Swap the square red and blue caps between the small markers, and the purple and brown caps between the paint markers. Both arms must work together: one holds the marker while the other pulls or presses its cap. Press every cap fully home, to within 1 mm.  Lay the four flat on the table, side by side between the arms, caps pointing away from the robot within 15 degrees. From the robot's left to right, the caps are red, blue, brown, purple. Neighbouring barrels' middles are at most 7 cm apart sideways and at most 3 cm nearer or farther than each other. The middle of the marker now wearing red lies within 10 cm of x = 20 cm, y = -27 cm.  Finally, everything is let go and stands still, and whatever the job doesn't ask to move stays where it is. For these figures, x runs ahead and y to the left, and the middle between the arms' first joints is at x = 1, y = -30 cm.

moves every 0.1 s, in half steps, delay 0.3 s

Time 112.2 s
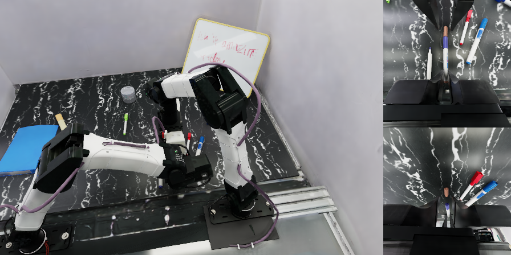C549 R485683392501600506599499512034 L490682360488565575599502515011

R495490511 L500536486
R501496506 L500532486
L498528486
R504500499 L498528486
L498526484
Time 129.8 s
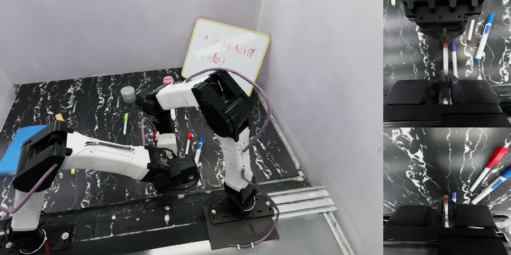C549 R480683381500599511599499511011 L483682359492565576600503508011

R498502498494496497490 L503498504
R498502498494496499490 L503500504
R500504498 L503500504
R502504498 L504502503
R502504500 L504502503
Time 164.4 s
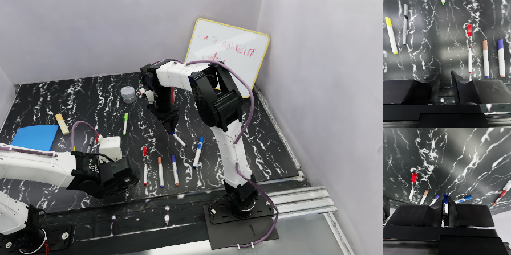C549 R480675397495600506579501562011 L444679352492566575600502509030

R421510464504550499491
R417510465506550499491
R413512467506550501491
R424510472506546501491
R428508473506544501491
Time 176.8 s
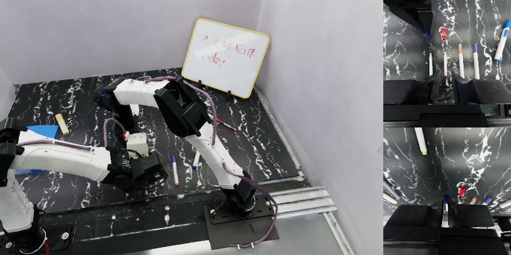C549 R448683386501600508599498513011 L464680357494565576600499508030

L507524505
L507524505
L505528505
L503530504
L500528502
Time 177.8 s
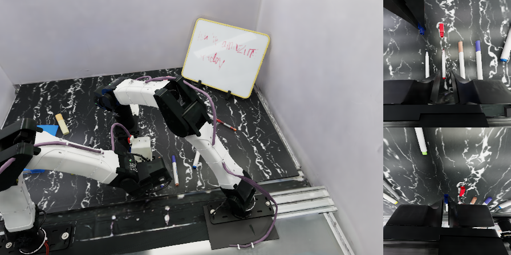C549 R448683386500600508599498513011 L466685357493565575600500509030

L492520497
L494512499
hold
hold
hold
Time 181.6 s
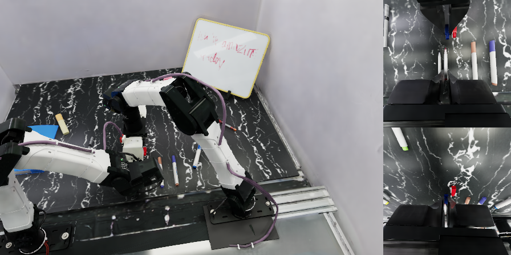C549 R455684384501600508599498512011 L457684357488565575599507510008

L509482505501500492493
L508492503
L506498501
L506500501
L506500501
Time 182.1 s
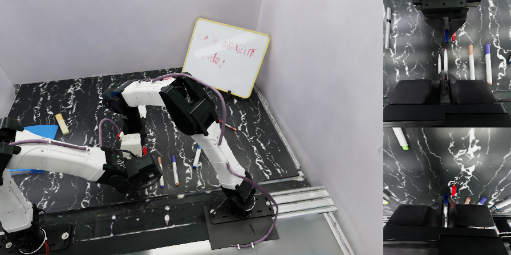C549 R455684384501600508599498513011 L457681358490565575599504510008

L506498501
L504498501
L506498501
L504498501
L504500501
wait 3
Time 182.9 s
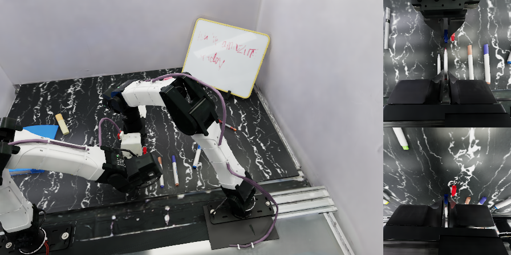C549 R455684384500600508599498513011 L458681358491565575599503510008

R499498496
R499498494
R501496492
R500496488
R503498490
R503502492
R505504495
R505506495
R505506495
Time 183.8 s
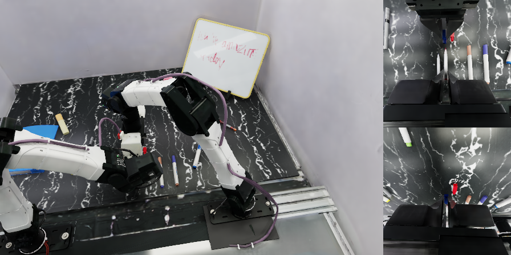C549 R454683383499600509599500513011 L458681358491565575599503510008

R505506495
R506504497
R502502498
R502502498
hold
R503502496
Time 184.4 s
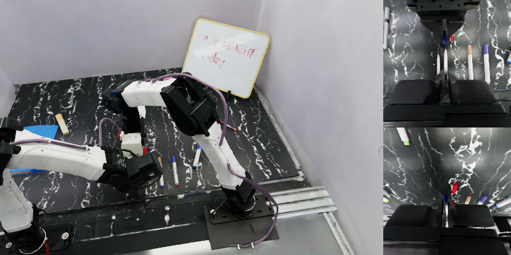C549 R454683383500600509599499512011 L458681358491565575599503510008

R503502494
R503502490
R501498490
R499496494
R498494498
R498496502
R498498502
R498498502
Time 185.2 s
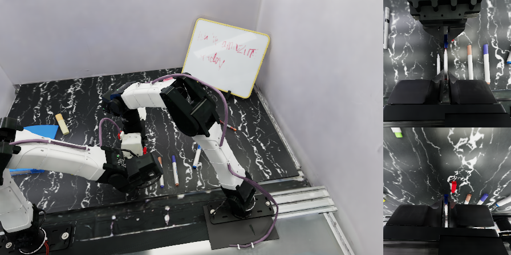C549 R455684381501600508599498513011 L458681358491565575599503510008

R496498503
R496496503
R497498504
R496498503
R496500503
R496500503
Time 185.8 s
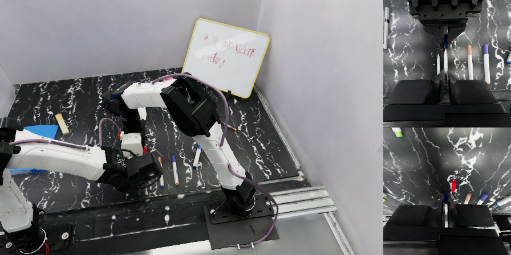C549 R455684381501600508599498512011 L458681358491565575599503510008

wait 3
R500500500
R500500498
R499500496
R501498494
R501500492
R503500492
R505500489
R505502489
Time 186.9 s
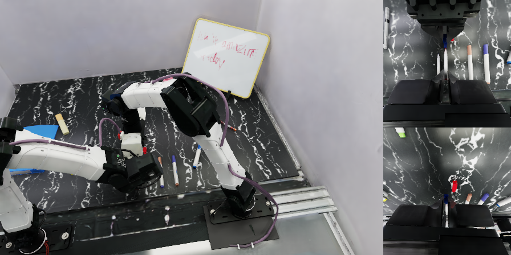C549 R455683381500600508599499513011 L458681358491565575599503510008

R504502487
R504500483
R504500483
R504500485
R502498488
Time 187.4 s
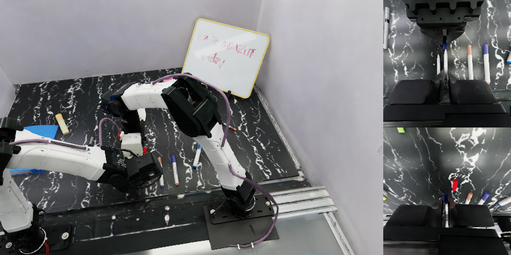C549 R455683380500600509599499512011 L458681358491565575599503510008

R503498492
R503498492
R503498492
R503498492
R503498494
R503498494
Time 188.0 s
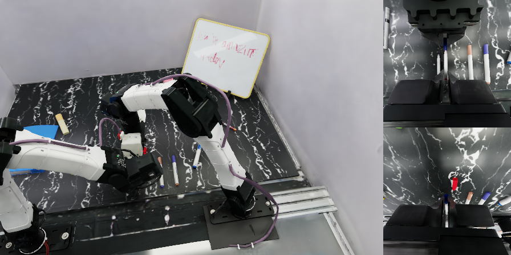C549 R455684379500600510599499512011 L458681358491565575599503510008

R501498494
R501498494
R501498494
R501498494
R501498494
R501498496
R501498496
R501500496
R501498496
R502500498
R502500498
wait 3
R501500494
R502500488 L498500502
R503500479496500499491 L499498506
R504500471 L497498510502500500493
R505500461492500499491 L498500514504500499493
R506502453488500498491 L497500521506500501493
R505508449486500498491 L495498527508500501493
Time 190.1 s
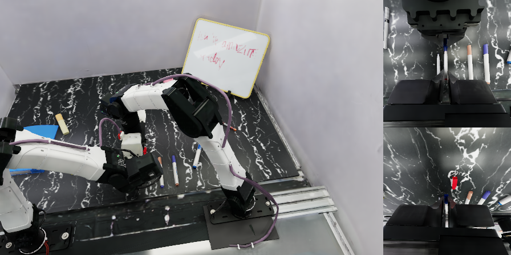C549 R455683378501600510599498512011 L458681358491565575599503510008

R503514449484500500491 L494498529508498501493
R502504453484498500491 L494496529508498499493
R502490453484498500491 L496494529510496499493
R502488455484496500491 L494492529510494497493
R500490454482496500491 L494492529510494497493
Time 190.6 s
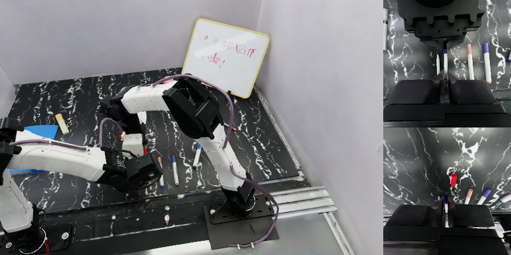C549 R456683376502599510599497511011 L458682358492565575600504507008

R500500454482496500491 L494492529510492497493
R500510454482496500491 L494492529510492497493
R500510454482496500491 L494492529510492497493
R500510454482496500491 L494492529510492497493
R500498454482496500491 L494492529510492497493
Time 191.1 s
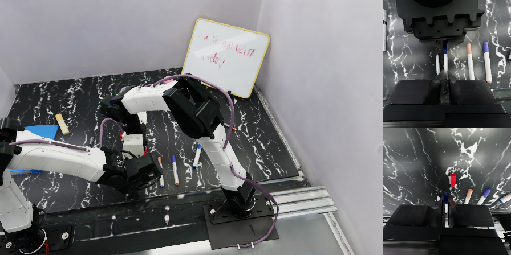C549 R456684377502599511599497510011 L458682358493565575600504506008

R500488454482496500491 L494492529510492497493
R499492464484496500491 L495490523508492497493
R500496470486496500491 L496490517506494497493
R499498474488496500491 L496490515506494497493
R499498474488496500491 L496490515506494497493
R497498480490496501491 L497490510504492497493
R496498486492496501491 L497490506504494497493
R497498492494496501491 L496490503502494498493
R496498497494496501491 L496490501500494498493
R496498497494496501491 L496490501500494498493
R496498497494496501491 L496490501
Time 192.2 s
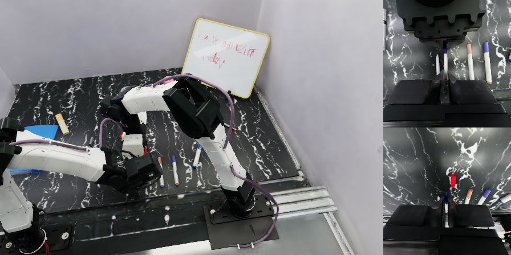C549 R456684377502599511599497510011 L458682358493566575600504507008

R496498497494496501491 L496490501
R496498497494496501491 L498490500
R496498497494496501491 L498490500
R496498497496496501491 L498492500
R497502496 L498494500
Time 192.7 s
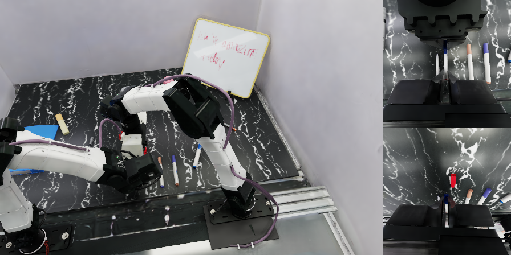C549 R456684377501599511599498510011 L458682358492566575600502508008

R498504498 L498496500
R498504498
R500506498
R500506498
R502508498
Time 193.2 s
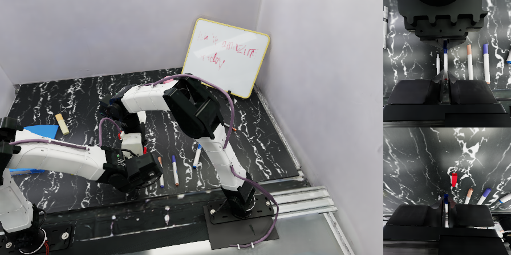C549 R456683376501599510599498512011 L458681358491566575600503509008

R502508498
R502506498
R504506497
R504506497
R504506499
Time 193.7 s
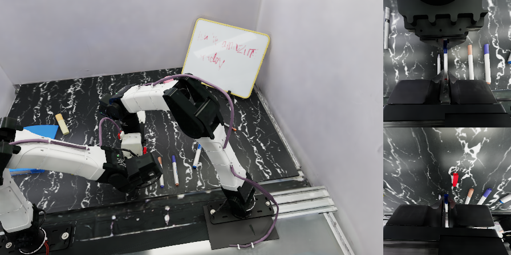C549 R455682376500600510599499512011 L458681358491566575599503510008

R504506499498502498525
R504506499498502498525
R502504500500502498522
R497506523510502501500
R493504535517502504500
R493504535517502504500
R492502533517502504500
R495498539514502502500
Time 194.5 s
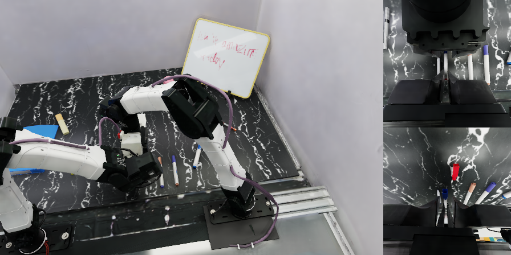C549 R456683371502600501599498513034 L458681358491566575599502510008

R497494541510502501500
R499486553
R496480563
R509482565 L511502494500498500493
R526490557 L523504493
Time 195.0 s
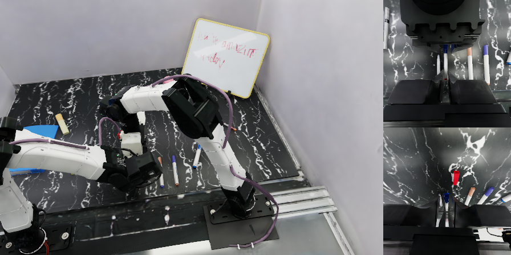C549 R455683376500600507599499512034 L458681358491565575599502510008

R531496534499496494500 L524502495500496502493
R527498525497496494500 L533510494500494502493
R520498517499496496500 L531518492499492504493
R518498518 L527522490499492504493
R514496514 L517526492499492504493
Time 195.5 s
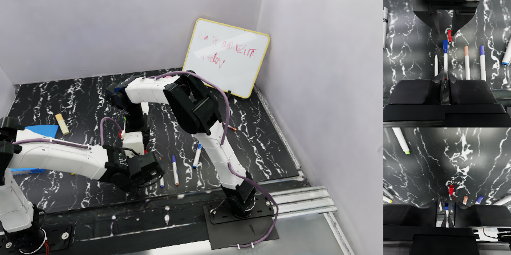C549 R456682387499600509599500510034 L461680358491565575599500511008

R511496511 L507526493499494504493
R507496505 L501526496499496504493
R504496501 L501528496
R504496501 L503530496
R504496501 L501534496
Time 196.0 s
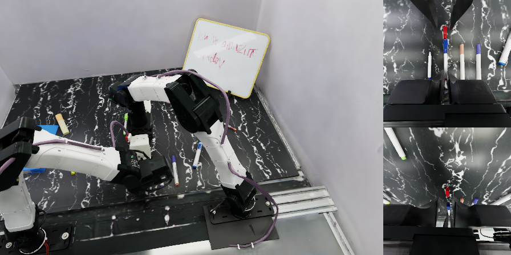C549 R458682389500600509599499512034 L465682358489565575599500514008

R504496501 L501532496
R504496501 L499526496
R502496502 L497522494
R502496502 L495522495
R500496502 L495522495499500506493
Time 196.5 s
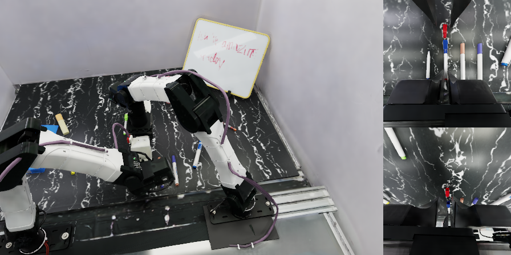C549 R459682389500600509599499512034 L465684358488565575599501515008

R498496502 L495522495499500506493
L495520495
L495514495
L498506498
hold
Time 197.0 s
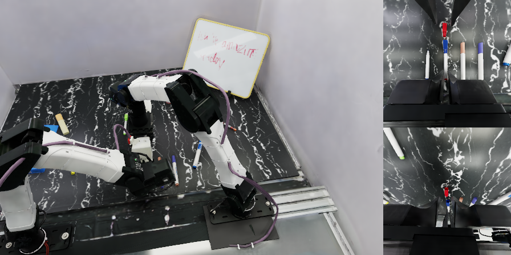C549 R459682389501600508599498512034 L465686358488565575599502515008

hold
hold
L498502500500500500523
L498502500500500500523
L498502500500500500520
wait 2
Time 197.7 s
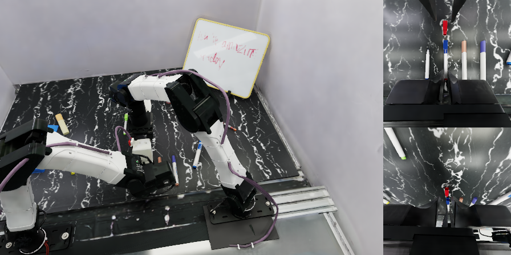C549 R459682389501600509599498512034 L465687357487565575599503515028

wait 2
R502514498 L504488499499500496500
R501528496 L506476499501500492500
R501538496 L508460501502500486500
R503548494 L512442502504500481500
R501546496 L500440500504502483500
R500542498 L489448495502502486500
R500532498 L462468489500504498500
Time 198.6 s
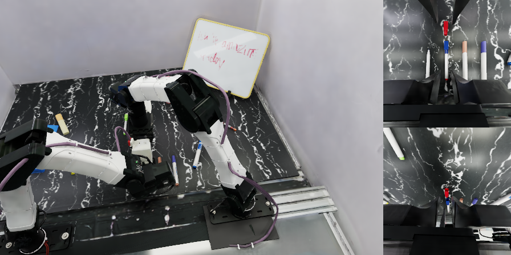C549 R459684389501600508599498512034 L465686357488564575599501515030

R500524498 L445484483497506504500
R501518496 L456488488497508506500
R503516496 L462490489497508506500
R505516493 L469492492497508504500
R503514494 L475494493496506503500
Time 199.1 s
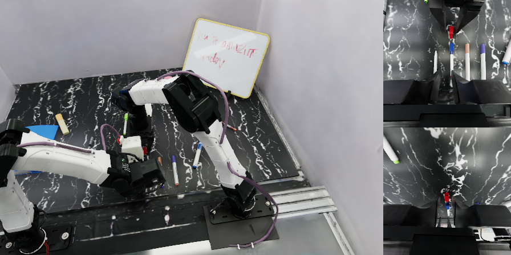C549 R459687389500600509599499512034 L459682355490564576599499514030

R501508496 L484500498496506501500
R498504498 L497504504
L499508508
L501508510
L505508509
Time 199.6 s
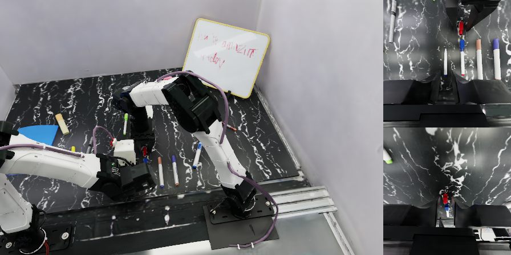C549 R460689388501600508599498512034 L453683353489564576599504511030

L507510507
L505508505
L503512506
L503514506
L501512504
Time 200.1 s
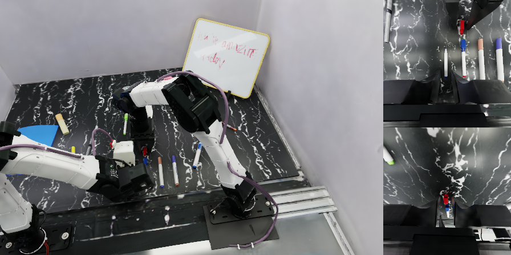C549 R459689389500600509599499512034 L452686354490564576599502511030

L501508504
L500504502
L498504502
L498504500
L498504500
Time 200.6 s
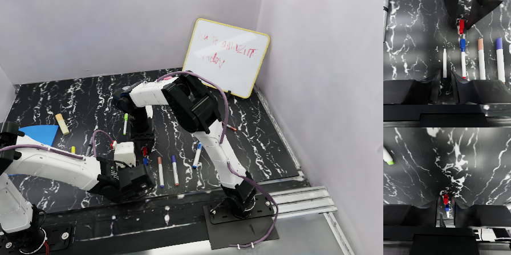C549 R459689389500600509599498512034 L453687355491564576599501511030

L498504500
L498504500
L498504500
L498504498
L497504496
L497504496
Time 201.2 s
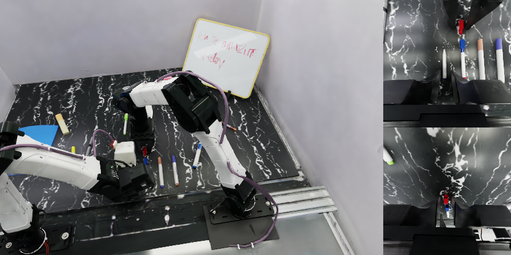C549 R459689389500600509599498512034 L453687355492564576599501510030

L497504496
R500500500498500500466 L497504496496500503470
R500500500498500500466 L497504496496500503470
R500500500500500500478 L497504496498500502481
R500498498500498500491 L496504497499500504493
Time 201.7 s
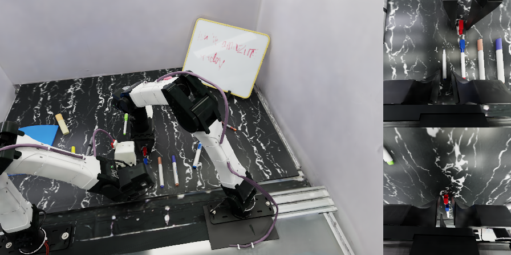C549 R459689389500600509599498512028 L453687355492564576599501510024

R500498498500498500491 L496504497499500504493
R500498500500500500491 L496504497499500504493
R498490502500500502491 L500494498500500500493
R496480503503500506491 L502484498499500496493
R490468503505500505491 L508472501501500494493
R484458502505498507491 L512460502503500490493
R476458499503498506491 L519458506501500494493
R470458500503500504491 L524458511503500494493
R466462498500500502491 L530458516505500493493
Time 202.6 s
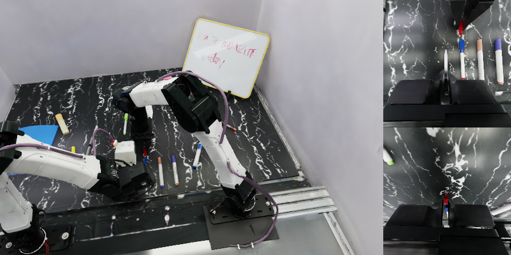C549 R459689389501600508599498512010 L453687355492565575599501510008

R469476492 L528464516505500495493
R484490484 L524470517
R493492479 L523474519506500499493
R495488478 L521474521506500499493
R494486483 L521474519508500499493
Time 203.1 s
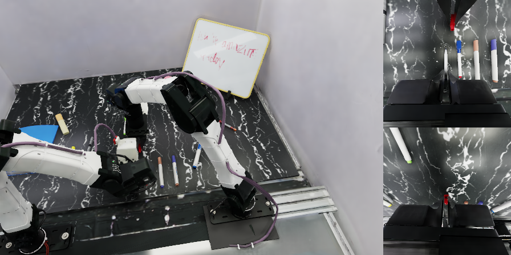C549 R455685389499600509599499512010 L455684355492567574600502510008

R496486486 L520472515508500497493
R499486490 L518472512507500495493
R499486494 L518472512509500493493
R499484494 L518474512509500493493
R497484494 L518474512509500491493
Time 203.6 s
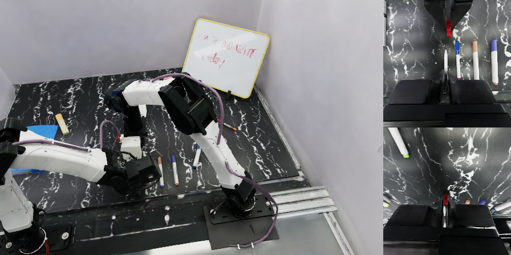C549 R454686387501600508599498512010 L456684357489568573599506509008

R499484494 L516474512509500493493
R499486496 L511478511507500493493
R500486498 L509480509507500495493
R498484500 L505484507507498495493
R498486500 L505486507507498495493
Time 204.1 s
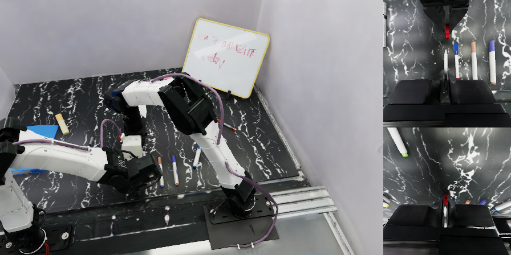C549 R454686386501600508599498512010 L457684357490568573599505509008

R498492500 L505488505505498495493
L504494501
hold
R500504500
R500504500
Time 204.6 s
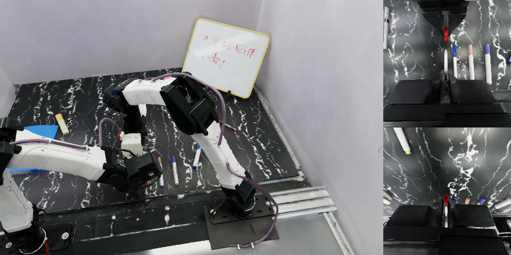C549 R454684386500600509599499512010 L458681358491566575599503509008

R500504500
R500504500
hold
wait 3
R499504496
R499504494
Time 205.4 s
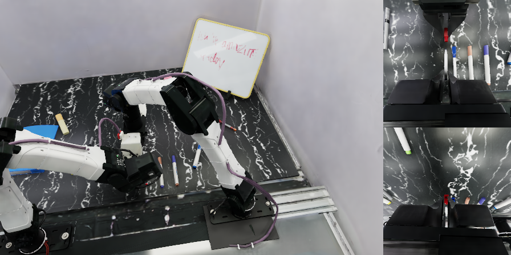C549 R454684386500600509599499512010 L458681358491565575599502510008

R501504490
R499502490
R497500490
R495496493
R495494493
R493492495
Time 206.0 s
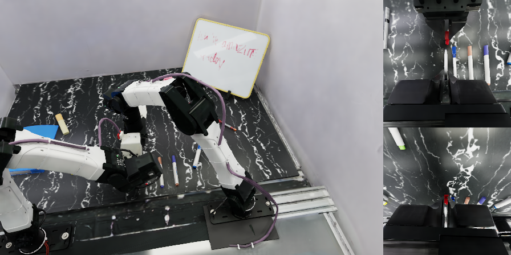C549 R455685384502600507599497512010 L458681358491565575599502510008

R492488499505500505491
R488486504505500505491
R489486506505500505491
R489488508505500505491
R491488507505502505491
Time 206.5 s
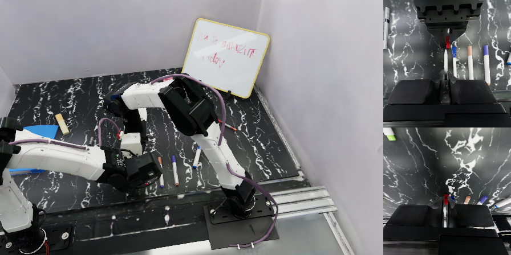C549 R456686382503600506599496513010 L458681358491565575599502510008

R491486507505502505491
R491488507505500505491
R491488507505500505491
R493492507
R497498504
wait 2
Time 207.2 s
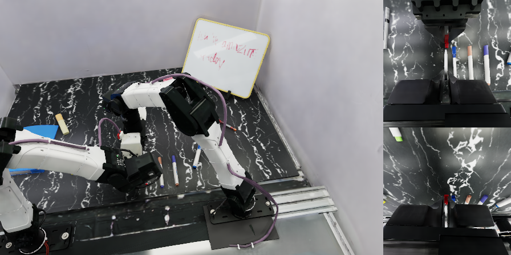C549 R455685382501600508599498512010 L458681358491565575599502510008

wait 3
R502500498
R501500496
R501500494
R501500492
R503500492
R505500491
R505502491
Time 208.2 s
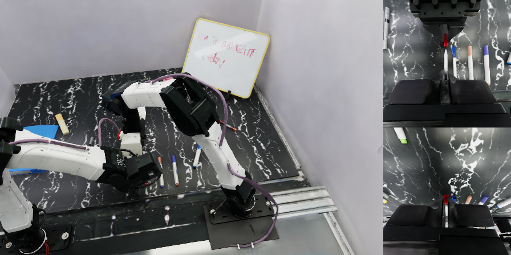C549 R454684382500600509599499513010 L458681358491565575599502510008

R505502491
R505504489
R504504487
R506504483
R506502481
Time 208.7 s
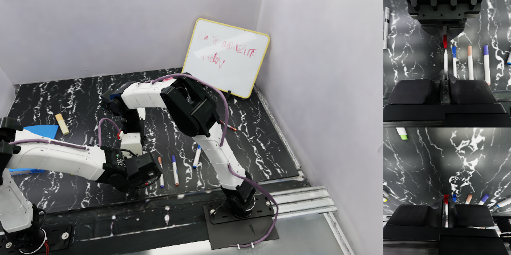C549 R454684381500600509599499513011 L458681358491565575599502510008

R504502485
R503502492
R503502496
R503502496
R503502496
